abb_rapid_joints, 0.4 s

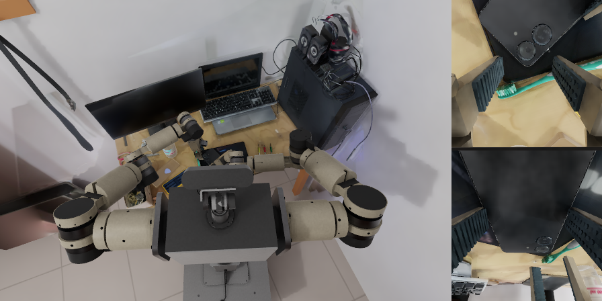R joints -28 112 -8 -60 -136 -63 54, 424 18 19, 35 28 -89, -63 78 0, 72. L joints -142 -112 153 -44 -41 83 38, 466 98 41, -1 -14 -99, -100 9 0, 49. Camera -188 -18 1236, 49 -1 -87, -5 -100 -2
T_ROB_R: MoveAbsJ [-27.8,111.6,-7.8,-60.4,-135.8,-63.0,54.0], vmax, fine, tool0;
T_ROB_R: g_MoveTo 71.9;
T_ROB_L: MoveAbsJ [-142.1,-112.3,152.7,-43.7,-41.4,82.6,38.1], vmax, fine, tool0;
T_ROB_L: g_MoveTo 49.4;

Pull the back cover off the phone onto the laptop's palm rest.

T_ROB_R: MoveAbsJ [-27.7,111.3,-7.8,-60.7,-135.7,-62.6,53.4], vmax, fine, tool0;
T_ROB_R: g_MoveTo 61.0;
T_ROB_L: MoveAbsJ [-141.6,-112.5,152.5,-43.1,-40.9,82.0,38.6], vmax, fine, tool0;
T_ROB_L: g_MoveTo 50.2;
